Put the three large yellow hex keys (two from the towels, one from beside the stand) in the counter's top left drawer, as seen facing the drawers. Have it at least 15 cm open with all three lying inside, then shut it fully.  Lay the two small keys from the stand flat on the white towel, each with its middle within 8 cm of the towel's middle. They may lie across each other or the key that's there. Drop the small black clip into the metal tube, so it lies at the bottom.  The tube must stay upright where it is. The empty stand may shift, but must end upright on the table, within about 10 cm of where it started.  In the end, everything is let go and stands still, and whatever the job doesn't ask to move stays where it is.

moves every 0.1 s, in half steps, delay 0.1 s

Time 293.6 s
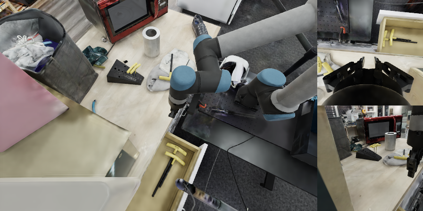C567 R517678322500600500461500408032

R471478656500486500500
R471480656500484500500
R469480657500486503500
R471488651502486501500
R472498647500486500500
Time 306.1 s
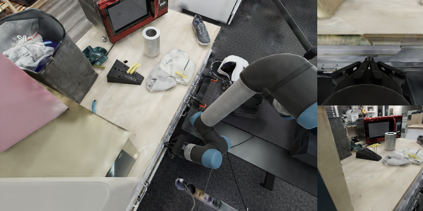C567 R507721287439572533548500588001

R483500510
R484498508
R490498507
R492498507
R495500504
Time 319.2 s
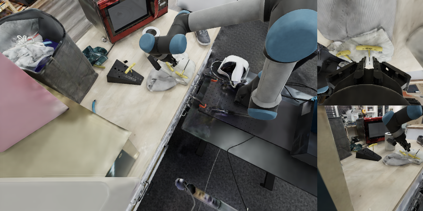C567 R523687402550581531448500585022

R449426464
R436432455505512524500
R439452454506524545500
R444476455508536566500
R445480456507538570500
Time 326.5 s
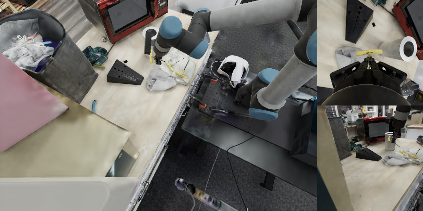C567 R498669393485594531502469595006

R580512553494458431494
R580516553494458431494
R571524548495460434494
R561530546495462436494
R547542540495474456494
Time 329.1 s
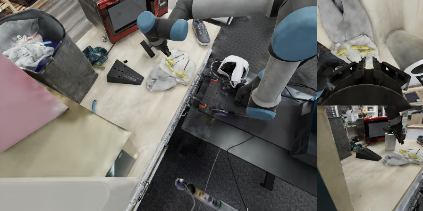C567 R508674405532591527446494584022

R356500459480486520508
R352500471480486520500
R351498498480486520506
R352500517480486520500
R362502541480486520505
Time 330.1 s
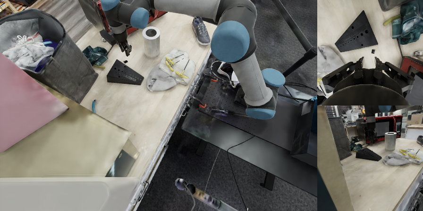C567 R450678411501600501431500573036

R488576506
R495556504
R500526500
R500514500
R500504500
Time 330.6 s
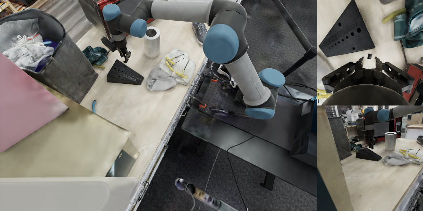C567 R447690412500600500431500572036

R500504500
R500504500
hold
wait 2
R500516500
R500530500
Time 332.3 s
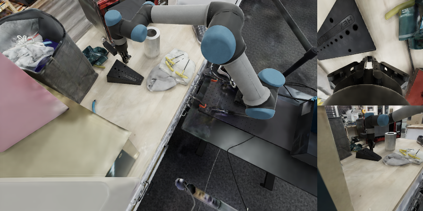C567 R447697412500600500431500573016

R500500500500500500484
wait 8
R500486500
R500474500
R500438500
R499408502
R499370502
R499356502
R512346507
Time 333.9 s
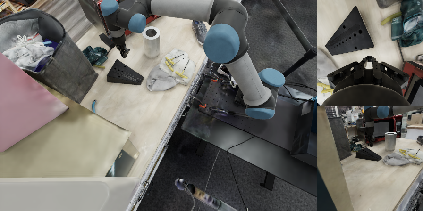C567 R447682412500600500431501573016

R526350512
R560372527
R583394540
R612432554
R622456557
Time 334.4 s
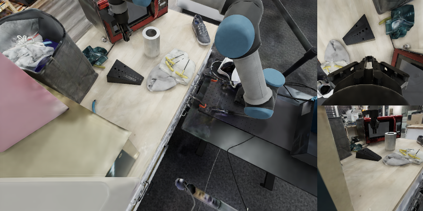C567 R456657416500600500432500573016

R628480559
R627486558
R604504548
R584518538
R544526521
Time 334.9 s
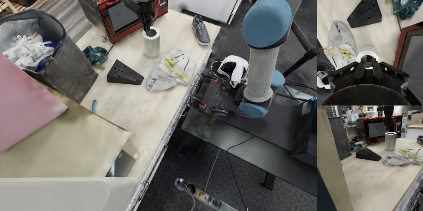C567 R484654430500600500432500573016

R522526511
R502514501502500501516
R502504501500500500516
R501496498500500500516
R501496498500500500508
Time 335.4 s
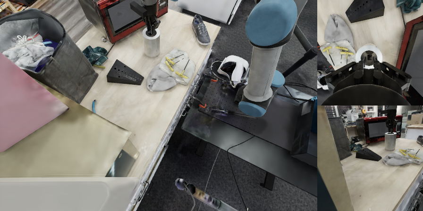C567 R489658432500600500432500573028

hold
R500496500
R500496500
R500496500
hold
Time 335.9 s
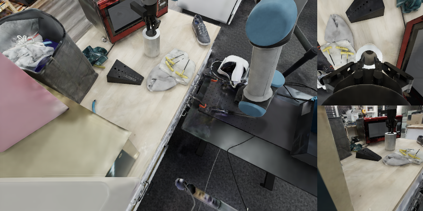C567 R489658432500600500432500573032

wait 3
R500484500500500500506
R500472500500500500506
R512442511500500500526
R524424521500500500521
R548422543500500500539
R561438558500500500526
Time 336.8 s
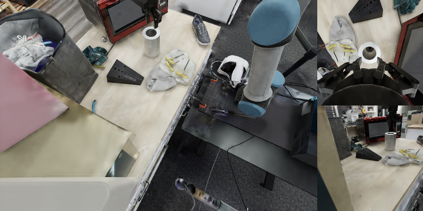C567 R491648434500600500432500573056

R556462555500500500526
R540474540502500501515
R518488519500500500506
R508496509
hold
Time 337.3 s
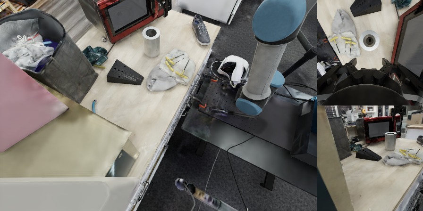C567 R500640443500600500432500573085

R502504501
R500504503
R500504503
hold
hold
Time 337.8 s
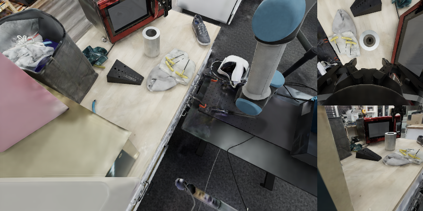C567 R500640443500600500432500573085

hold
hold
hold
hold
hold
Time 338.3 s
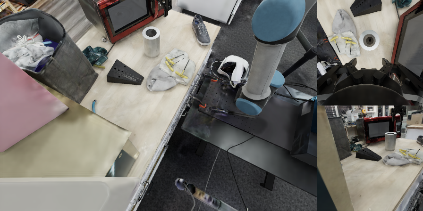C567 R500640443500600500432500573085

hold
hold
hold
hold
hold
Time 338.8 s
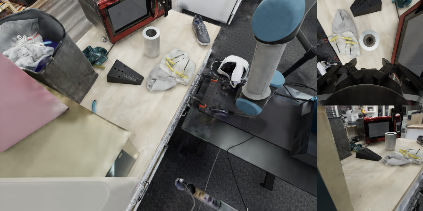C567 R500640443500600500432500573085

done
